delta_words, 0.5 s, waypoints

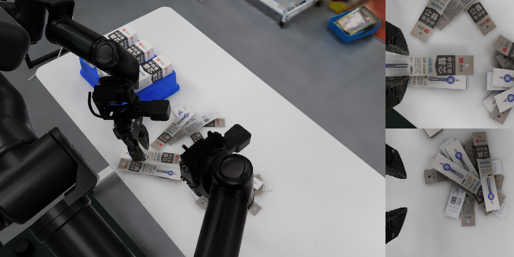R 42 951 479, 8 99 7, 68 0 -73, 46. L -135 1010 662, 22 98 -3, -14 0 -99, 34. Camera 1064, 0 80 60, 100 -1 0

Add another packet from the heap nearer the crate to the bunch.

R close 1 L left 7 down 26 near 21 cw 4 tipleft 1 close 6
